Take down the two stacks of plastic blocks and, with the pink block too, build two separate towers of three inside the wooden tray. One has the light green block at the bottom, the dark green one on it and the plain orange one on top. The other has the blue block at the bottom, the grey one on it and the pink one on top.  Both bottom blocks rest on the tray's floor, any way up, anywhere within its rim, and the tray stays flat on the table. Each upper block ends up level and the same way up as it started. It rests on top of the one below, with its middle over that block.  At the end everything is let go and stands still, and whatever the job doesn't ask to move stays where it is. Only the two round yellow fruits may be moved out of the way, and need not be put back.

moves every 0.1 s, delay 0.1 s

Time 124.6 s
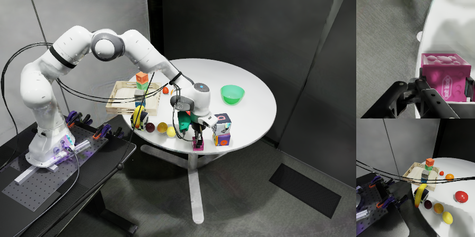C541 R523751493500600501492499600048e425618502

R456449534499480502490
R451455533498480502490
R450463528497481502490
R458474516497485502490
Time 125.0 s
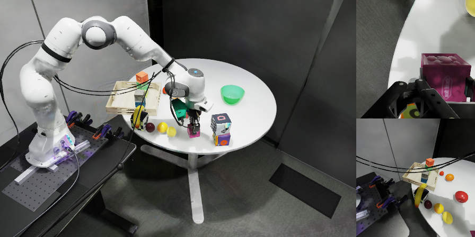C541 R516739505501600503475497597048e418607504

R461478513497486502490
R463479514497485501490
R462478518497484500490
R467480516497486500490
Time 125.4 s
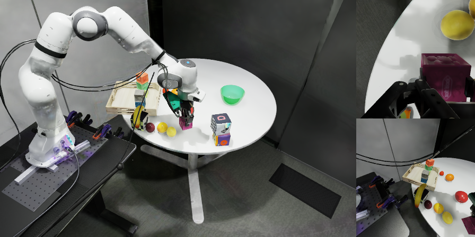C541 R506732512498600503461497592048e411599505

R466480519498486499490
R466479521498485499490
R464479523498483499490
R468481518498486500490
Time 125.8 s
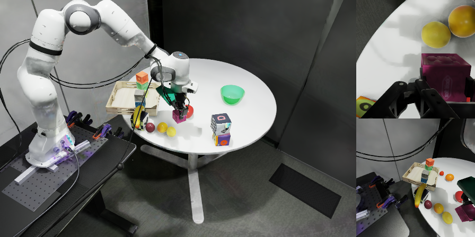C541 R498728520498600502448497586048e404593505

R468481519498486499490
R467482520498485499490
R465481522498483499490
R470484518498486499490
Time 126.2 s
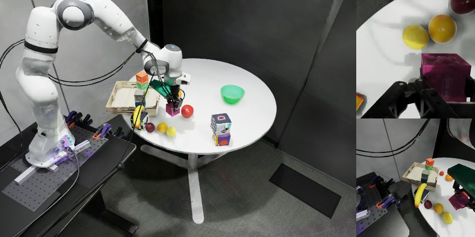C541 R489723529498600502437497577048e398588505

R469484519498486499490
R469484520498485499490
R466484523498484499490
R471485518498486499490
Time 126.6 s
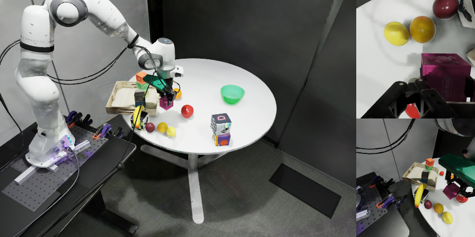C541 R481719537498600501426497567048e392585504

R470486519498486499490
R470486519498485499490
R467486522498484499490
R472487517498487499490
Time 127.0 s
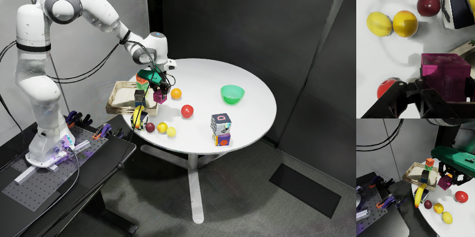C541 R472716546498600501417497556048e387582503

R471488519498486499490
R470489519498485499490
R468489522498484499490
R472490517498487499490
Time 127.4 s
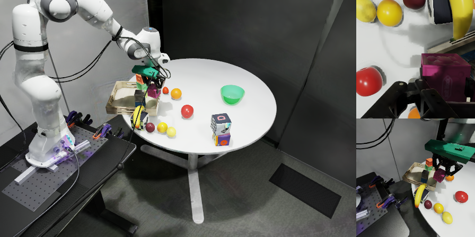C541 R464714555498600502410498543048e383580503

R472492518498486499490
R471493519498485499490
R469495522497484499490
R474496518497487499490
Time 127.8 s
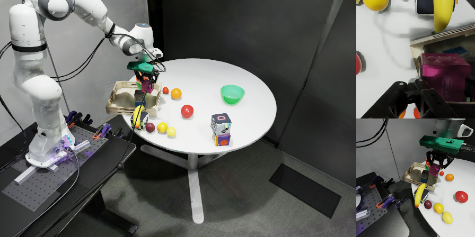C541 R455712564498600502405498530048e380579503

R474502518497486499490
R475507518498485499490
R476510517498485499490
R480512516498487498490
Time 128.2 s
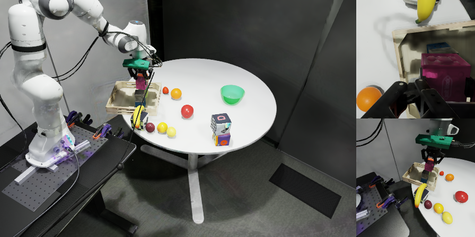C541 R446713572497600501401497516048e378579505

R489517510498491498490
R497521504498494498490
R503522499498496498490
R506521498498498498490
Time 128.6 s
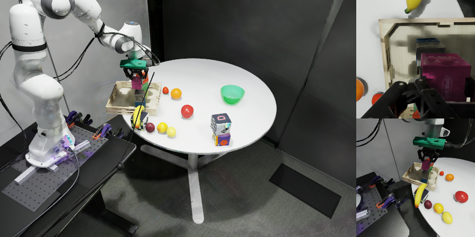C541 R440716576497600501400497507048e378579507

R506518498498498498490
R505515499
R505513499
R504512500
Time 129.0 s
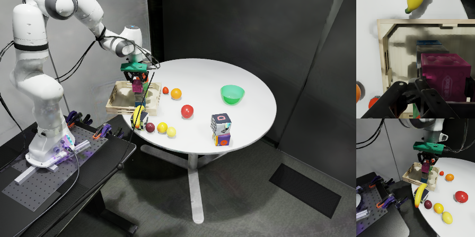C541 R440721576497600500400497506048e380581510

R504512500
R505509499
R505507499
R505505499
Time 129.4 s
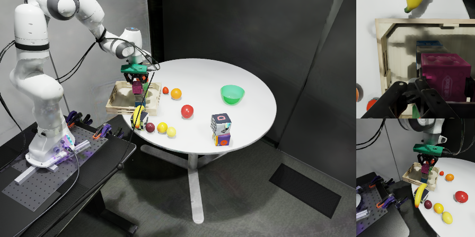C541 R440723576498600500400498506048e380582511

R505503499
R505503499
R505503499
R504502499
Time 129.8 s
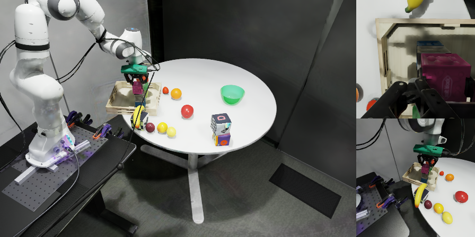C541 R440724576498600500400498505048e381582511

R504501499
R503500500
R503499500
R503499500
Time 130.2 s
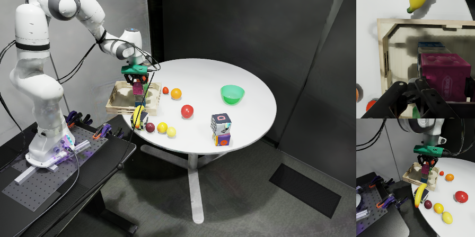C541 R441724576499600499400499504048e381582511

R502499500
hold
hold
hold
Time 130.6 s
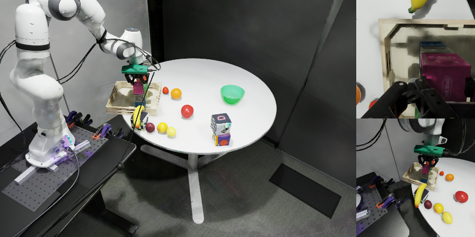C541 R442724576499600499400499505048e381582511

hold
R499500500500500500524
R499500500500500500524
R499500500500500500524
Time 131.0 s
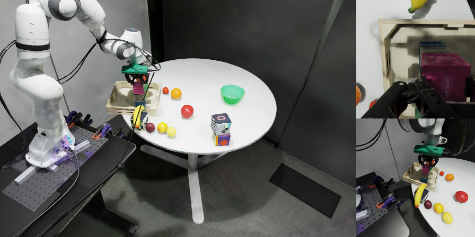C541 R442724576499600499400499505052e381582512

R499500500500500500516
R499500500500500500507
hold
hold
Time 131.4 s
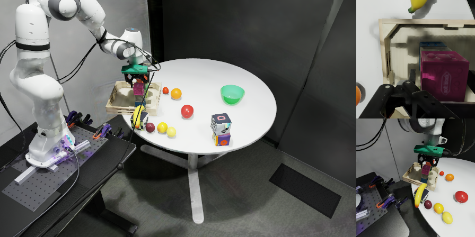C541 R442724576499600499400499505072e381582512

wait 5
R499488500500500500514
R500476500500500500514
R500453499500500500511
R499433498
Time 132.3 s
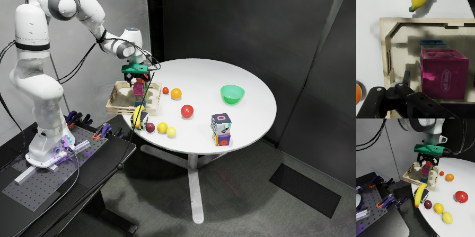C541 R442722577500600499400500505086e380582510

R497422497
R496419496
R494441494
R494466494
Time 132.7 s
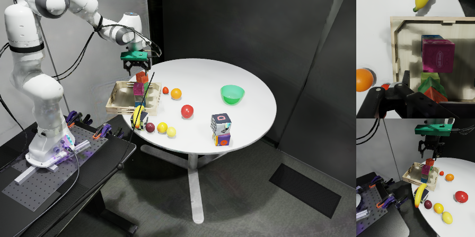C541 R443703578500600500400500505086e375577502

R495487494
R495498495
R496501495
R496501496
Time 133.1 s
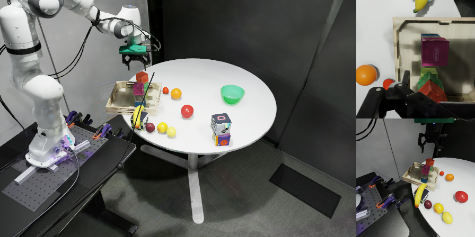C541 R442696577500600500400500506086e372575498

R497501497
R498500498
R498500498
hold
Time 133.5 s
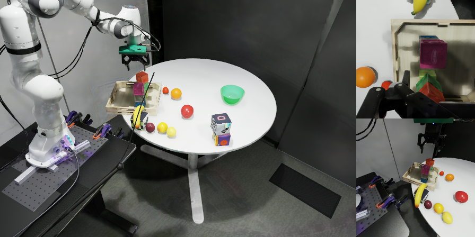C541 R442697576499600499400499506086e372575498

hold
hold
hold
hold
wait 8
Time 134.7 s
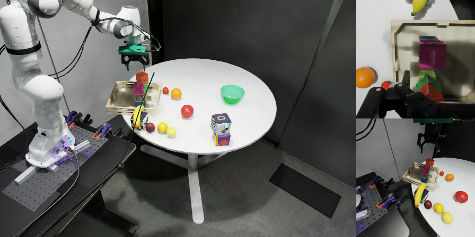C541 R441697576499600499400499506086e371575498

hold
hold
hold
hold
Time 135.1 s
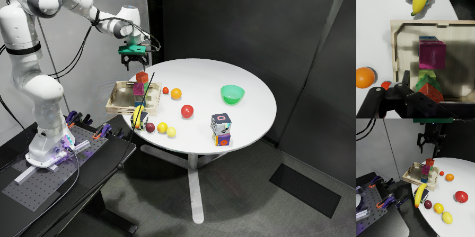C541 R441697576499600499400499506086e371575498

done
